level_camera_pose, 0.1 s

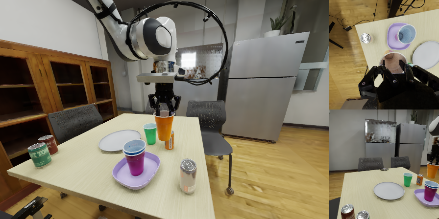R -6 151 431, -3 100 0, -92 -3 39, 54. Camera 388, -1 27 96, 100 3 0
R498538358497600500408497539054

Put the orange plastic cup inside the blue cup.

R487531351499600499409499541054
